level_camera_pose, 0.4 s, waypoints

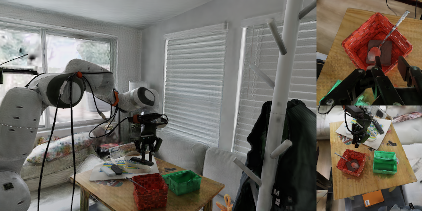R -35 362 861, -1 79 -61, -90 26 35, 32. Camera 519, 1 14 99, 100 -4 0
R491590465499579439410526535032

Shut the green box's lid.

R506595480528551418404514476032
